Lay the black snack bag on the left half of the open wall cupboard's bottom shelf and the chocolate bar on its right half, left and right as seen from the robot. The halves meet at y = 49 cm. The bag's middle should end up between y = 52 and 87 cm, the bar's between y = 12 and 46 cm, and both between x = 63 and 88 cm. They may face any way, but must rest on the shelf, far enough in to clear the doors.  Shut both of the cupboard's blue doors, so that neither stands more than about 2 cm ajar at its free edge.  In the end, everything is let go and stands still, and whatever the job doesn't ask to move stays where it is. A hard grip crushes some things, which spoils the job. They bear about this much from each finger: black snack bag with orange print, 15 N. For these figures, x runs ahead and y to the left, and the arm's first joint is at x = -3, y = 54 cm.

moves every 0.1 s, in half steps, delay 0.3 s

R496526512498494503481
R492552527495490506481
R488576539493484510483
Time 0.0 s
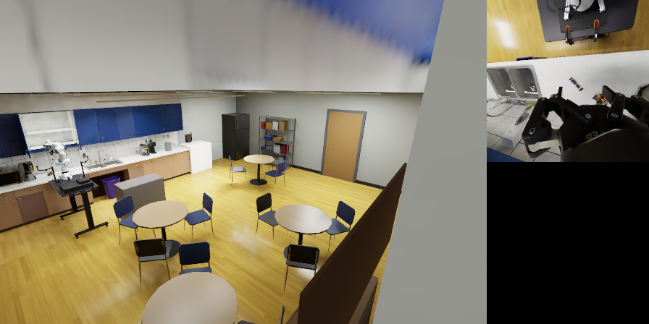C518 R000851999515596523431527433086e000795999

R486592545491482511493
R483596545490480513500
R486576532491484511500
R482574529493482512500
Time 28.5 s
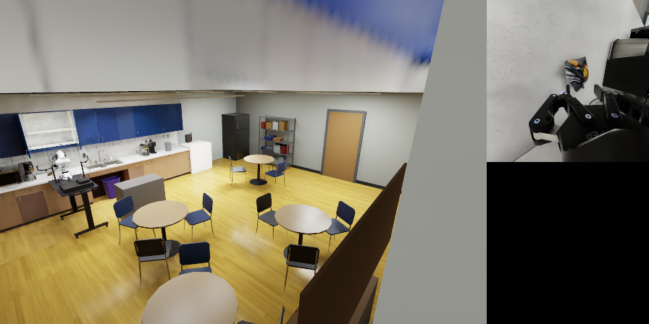C518 R000954999461577449452436440057e000852999

R479530494504502501478
R484524501504502501478
R485522503504502501481
R485524503504502501490
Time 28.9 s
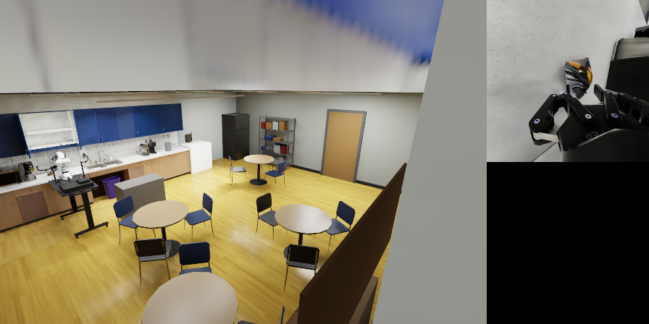C518 R000961999462577449453436440055e000856999

R486524502
R487528500
R489526501
R487528500
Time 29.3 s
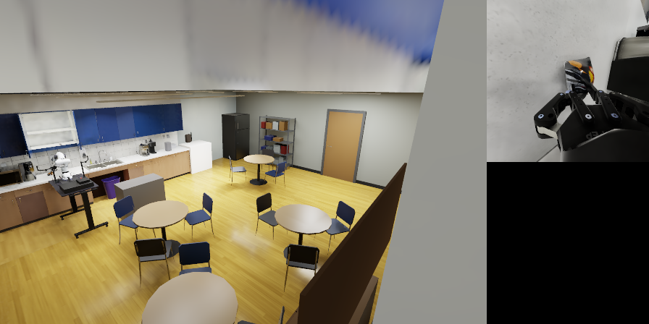C518 R000963999461577449453436440035e000858999

R488530499
R490530500
R491528498
R493526500
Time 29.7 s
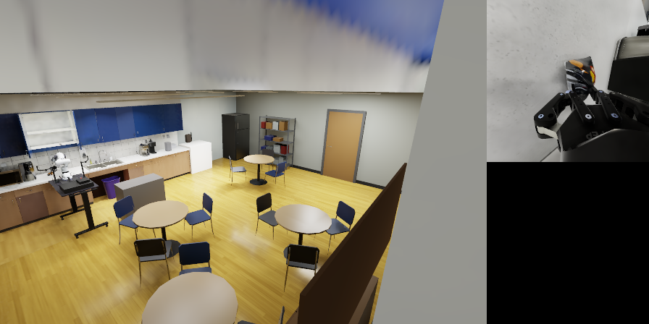C518 R000964999461576448453435440035e000860999

R494526501
R494526501
R494526501
R496526499
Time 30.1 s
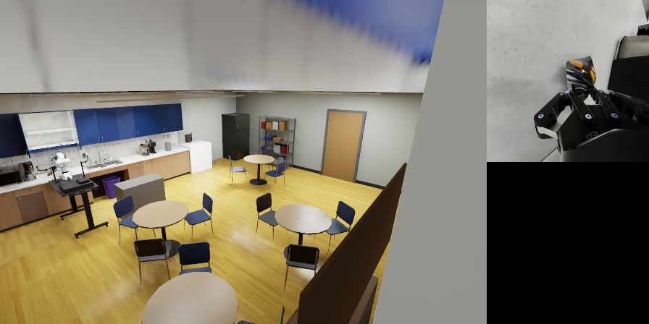C518 R000964999461576448453435440036e000861999

R497526500
R497526500
R497526500
R497524500
R497522500
R497522500
R497522500
R504494495503502500500
R510466490
R527424475500504500500
R543382460500508500500
R563354440500516497500
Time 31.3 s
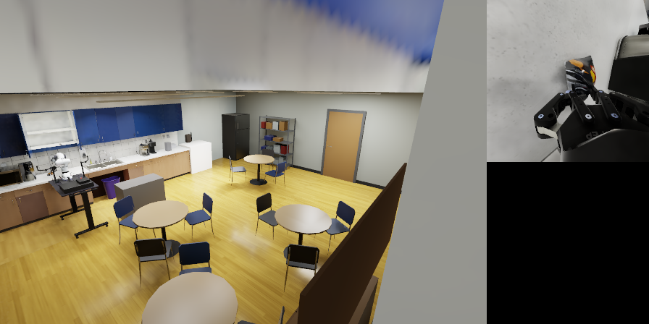C518 R000964999461576449453435440036e000858999

R561376446498516499500
R581380431501520496500
R596386417502528494500
R586416427502524494500
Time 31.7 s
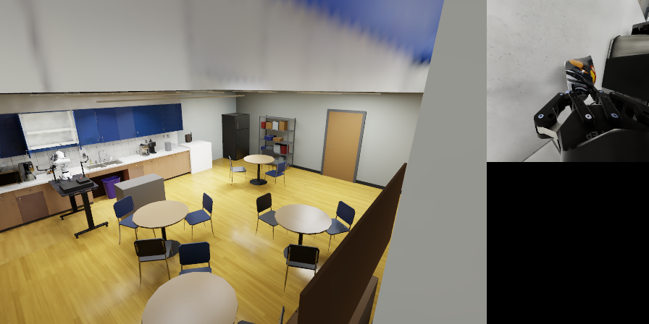C518 R000951999459577451451436441036e000845999

R598408419503530492500
R606400415505534491500
R592420429505528494500
R598408422505532494500
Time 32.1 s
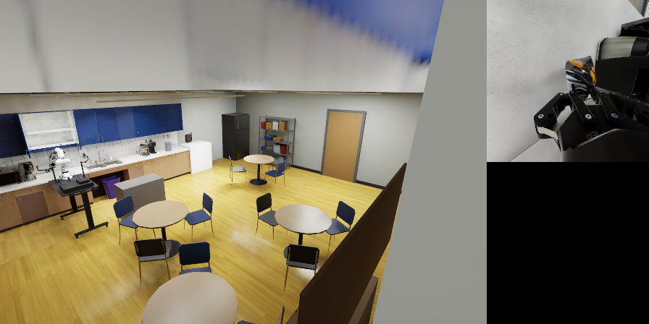C518 R000939999456578456444438445036e000827999

R605402416506536495500
R612390407508542493500
R597414423506532495500
R601408421506534495500
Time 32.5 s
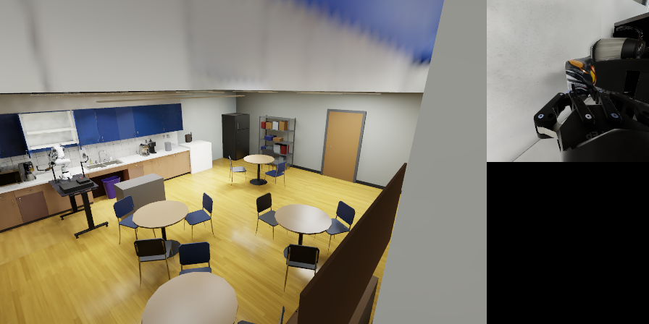C518 R000928999453580463436440452036e000811999

R605404422507538498500
R608390419506542499500
R591414434504532501500
R591404434504532501500
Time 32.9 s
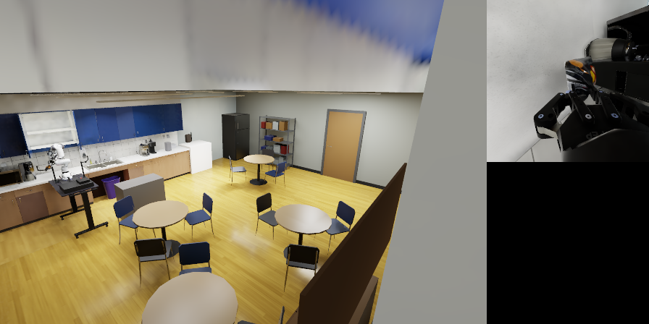C518 R000913999450582474427443463036e000797999

R589396440504536501500
R586378440506538502500
R581362444506538502500
R576352450506536505500
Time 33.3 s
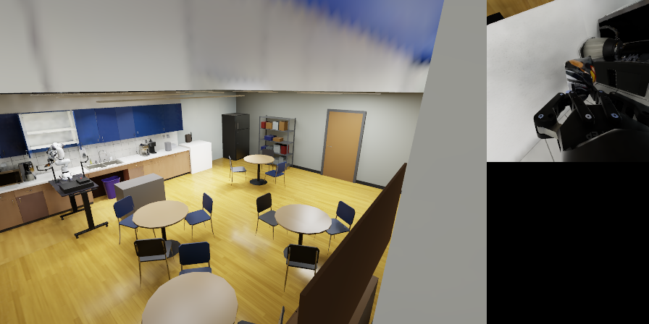C518 R000898999446582482422443474036e000790999

R566398463503526502500
R558450477502516501500
R550496491500510497500
R541518499498506496500
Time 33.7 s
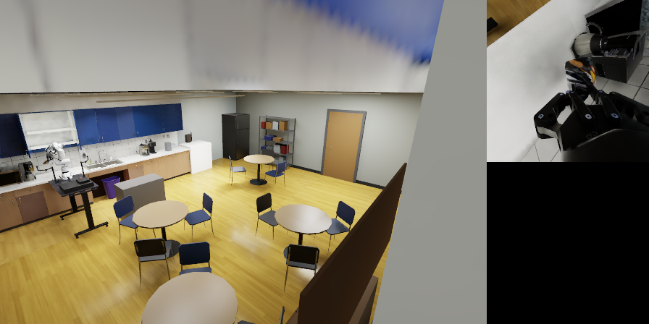C518 R000875999442581493420441485036e000789999

R534522501498504496500
R530518500
R524510498
R516502495
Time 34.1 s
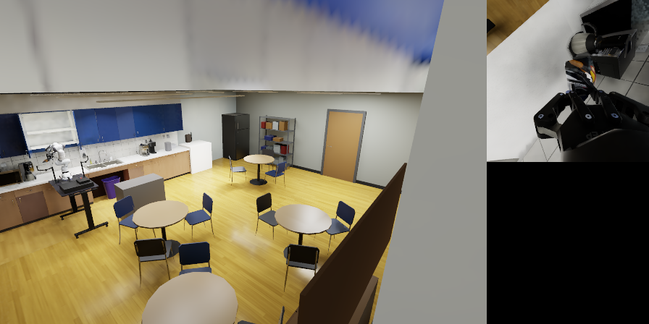C518 R000873999442581495420441488036e000790999

R509496495
R504496495
hold
hold
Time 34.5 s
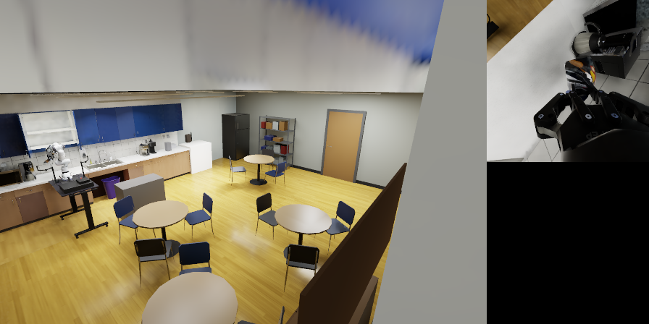C518 R000875999443582495419442489036e000790999

hold
R496502502
R496500502
R496500502
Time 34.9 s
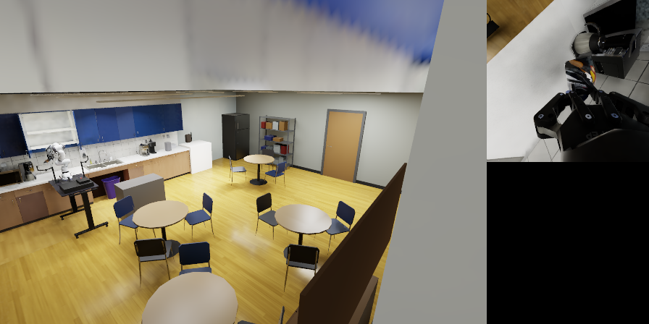C518 R000875999442582496419442489036e000791999

R496500502
R496500502
R496500502
R496500502
R496500502
R496500502
R496500502
R496500502
R496498502
R496498502
R496498502
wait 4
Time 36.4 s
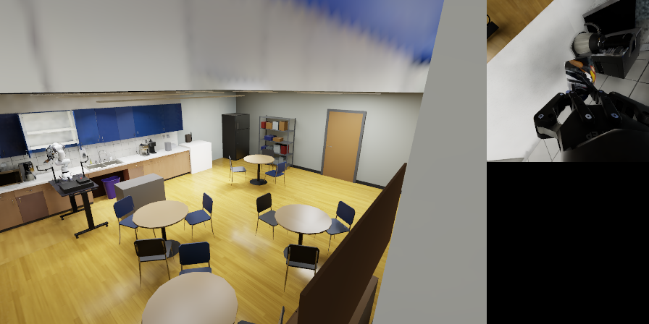C518 R000875999442582495419442489036e000791999

hold
R501472498500504500500
R501444498502508501500
R504402495500516503500
R509370492499520502500
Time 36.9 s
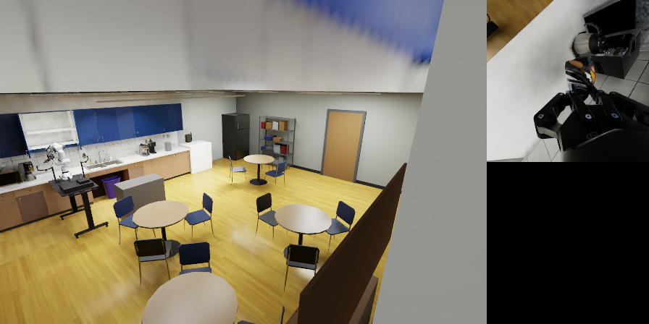C518 R000875999442581495419442488036e000791999

R514350488500524500500
R517344485502524501500
R518346486502526501500
R517352488500526500500
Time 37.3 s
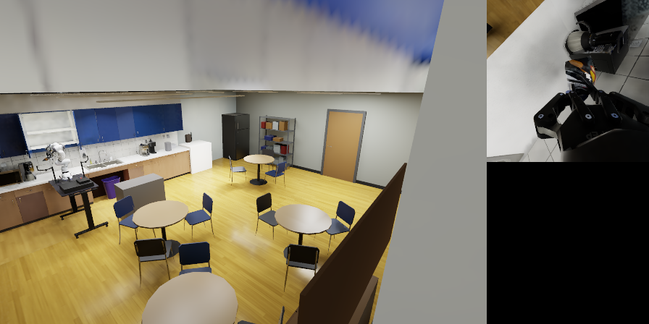C518 R000858999439579498421439494036e000792999

R517356491500528500500
R515356491498528499500
R513356493498528499500
R512356494499526502500
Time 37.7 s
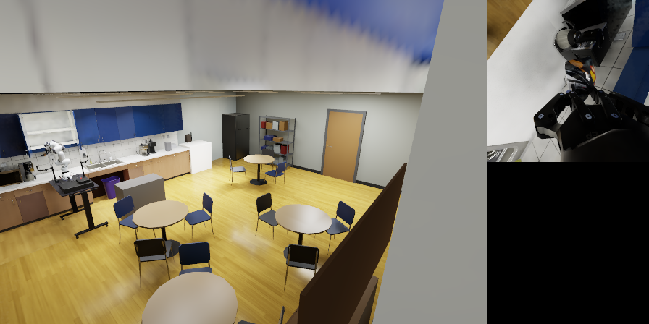C518 R000834999436577505423436501036e000795999

R504356501499526502500
R499356504499528502500
R476366525497526500500
R453376545496526502500
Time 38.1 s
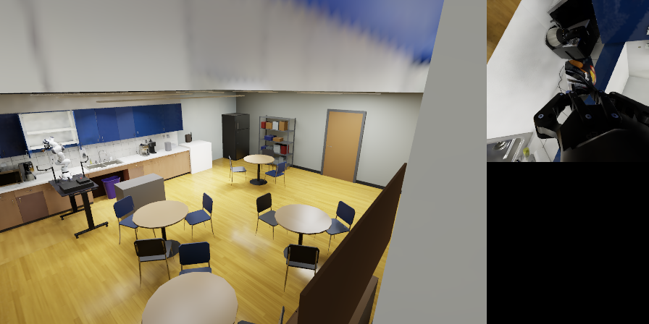C518 R000814999434575511426434509036e000795999

R434416563496520499500
R423448574496516499500
R419472576494512498500
R439482557497510498500
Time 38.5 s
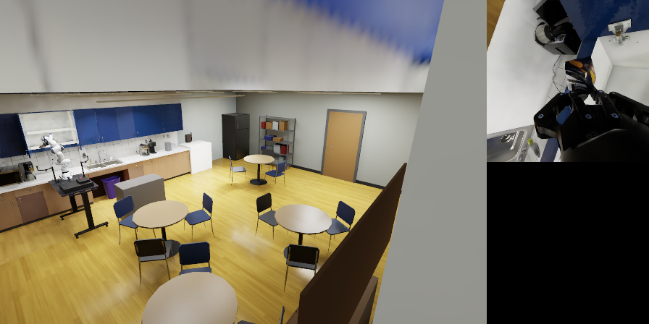C518 R000792999433572519430430516036e000794999

R439488554498508499500
R434492553500508500500
R428494558500508500500
R442496546500508500500
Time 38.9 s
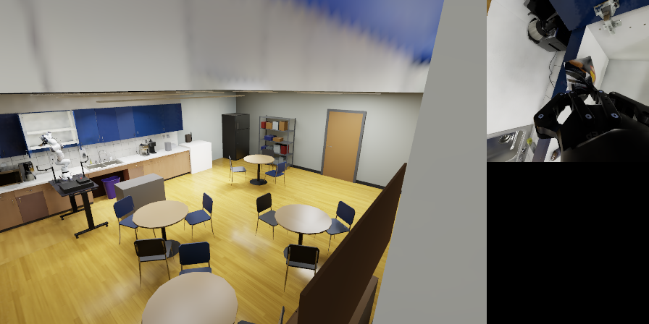C518 R000791999434573518430432519036e000790999

R438496551500506500500
R433496554502506501500
R425496561502506501500
R440496545502506501500
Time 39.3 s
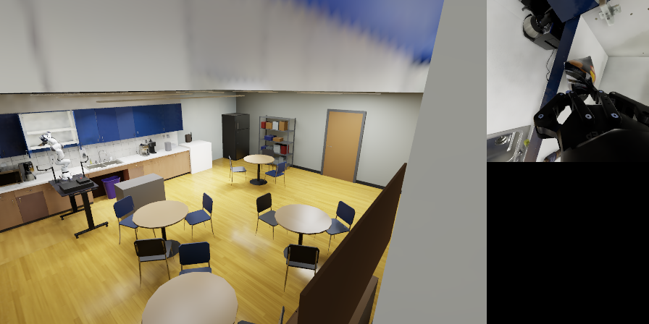C518 R000792999435573518429432520036e000789999

R436500547500506503500
R434502550500506503500
R435502546500506503500
R438514541500506503500
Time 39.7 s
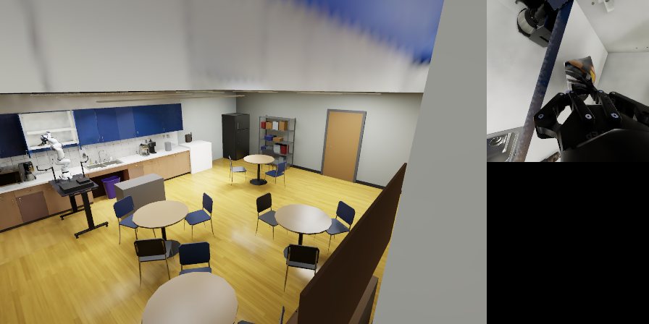C518 R000794999435573518429432520036e000790999

R443524535500506503500
R456532521
R465536509
R475522496
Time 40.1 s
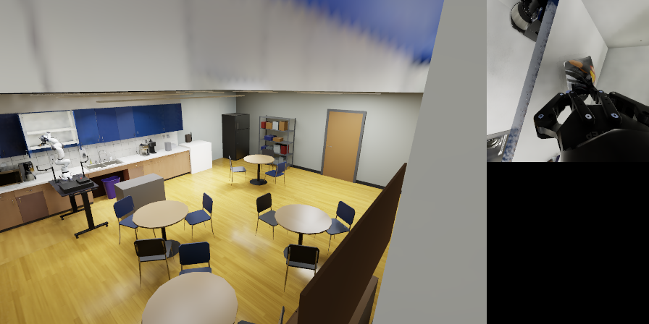C518 R000798999435573519429432520036e000791999

R486510489
R491502485503506500522
R495498486503506500522
R495498486503506500520
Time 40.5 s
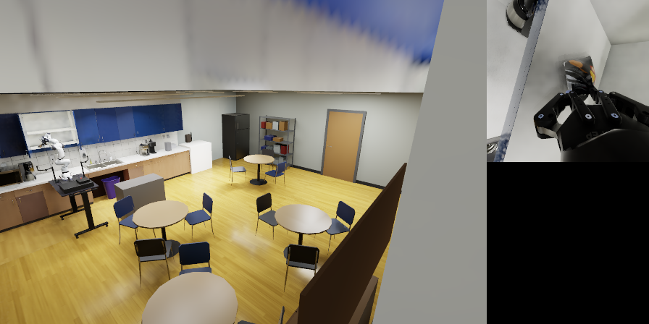C518 R000802999434573518430432521036e000793999

R495498486503506500511
R497498488
R500500490
R505502496
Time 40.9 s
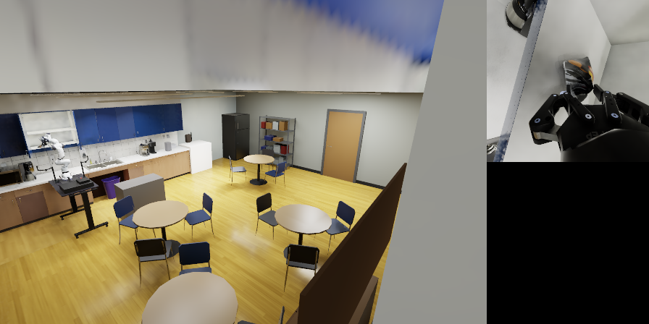C518 R000802999434573519430432521058e000793999

R507502500
R507502500
R506502502
R505500504
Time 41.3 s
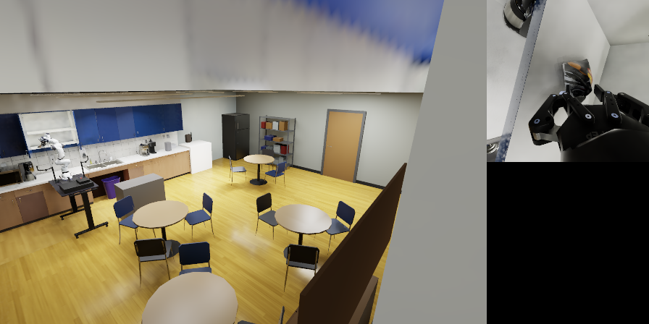C518 R000802999434573520431431522058e000792999

R505500504
R524478498
R542458492
R566436460
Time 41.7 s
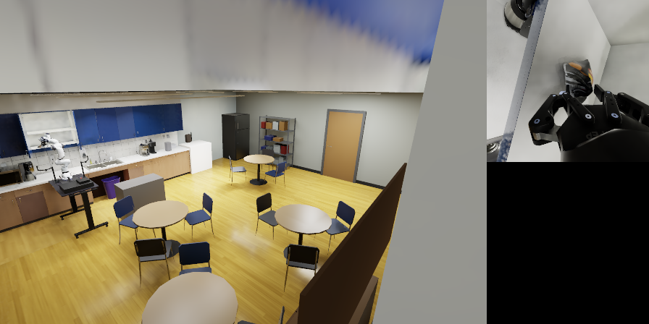C518 R000802999435573520431432522058e000792999

R586422427498500499500
R583436405
R575454399500500500500
R565476399
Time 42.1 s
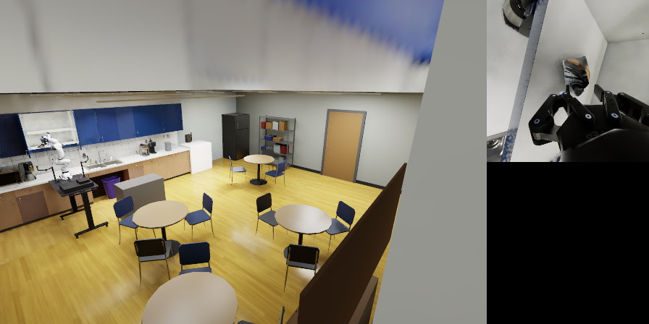C518 R000796999434572522432431523058e000791999

R548494424
R544500426497500498500
R544498423496502499500
R545494411
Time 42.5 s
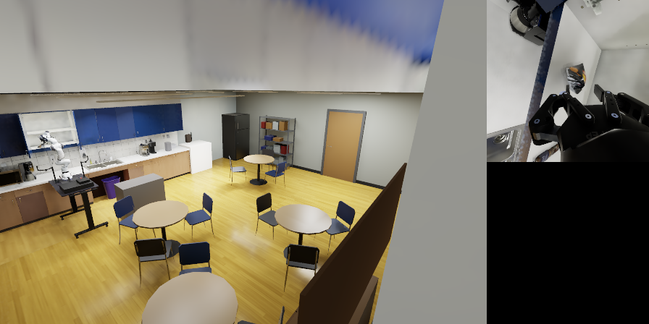C518 R000786999434571525433430523058e000789999

R538494421
R541492418496500502460
R541494413496500502460
R543496404496500502460
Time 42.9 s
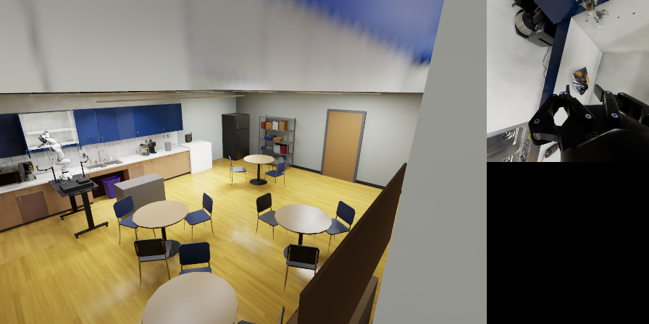C518 R000785999435571527433430524058e000790999

R536498417494500501460
R539498414494500501463
R540500412494500501472
R542500406496500502481
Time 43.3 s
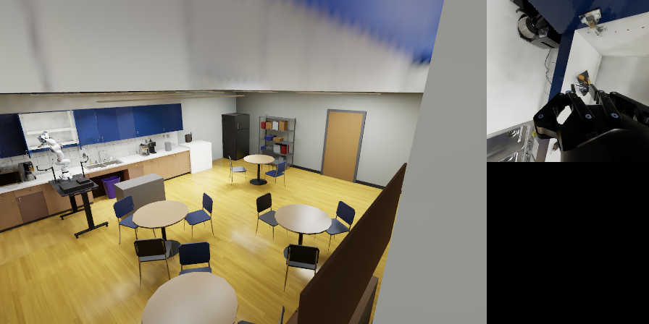C518 R000783999435570530435429525027e000792999

R535502418496498502490
R536502414495500504500
R538504411493500502500
R542504403493500502500
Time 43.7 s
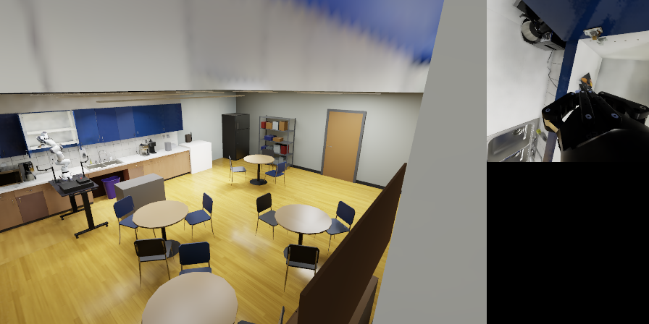C518 R000782999435569532436428526000e000795999

R533504417494498501500
R536504414496498502500
R535506411496498502500
R537506402493500502500
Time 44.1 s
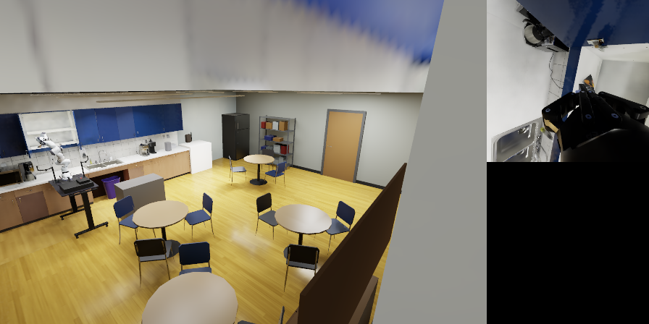C518 R000782999435568534438427528000e000799999

R530506415494498501500
R530504412496498502500
R531506408496498502500
R534506400496500502500
